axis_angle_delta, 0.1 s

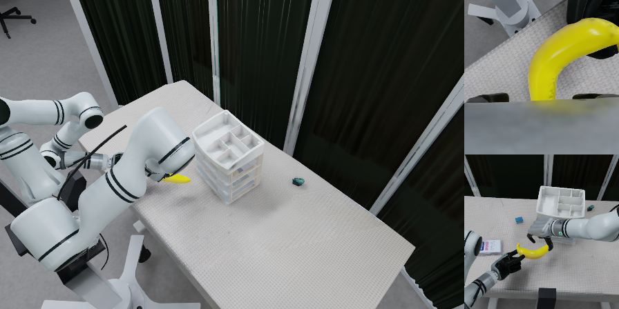R 329 24 166, -31 3 -95, 49 86 -13, 67, tips -21 82 131, -34 138 144, -33 83 87, -45 85 69, -60 79 59. L 288 91 151, 35 -86 36, 81 8 -59, 31, tips -11 95 116, 6 122 147, 14 81 85, 30 85 76, 47 83 69. Camera 79 -583 967, 43 48 -76, 75 -67 0

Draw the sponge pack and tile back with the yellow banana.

right position: -0.1 0.2 0.1; rotation: -0.59 0.57 0.58 0.4; gripper: 6.5; thumb: 0.0 -0.1 0.0; index: 0.0 0.1 0.0
left position: 0.0 -0.1 0.0; rotation: -0.87 -0.36 0.33 0.4; gripper: 0.0; index: 0.0 0.0 0.0
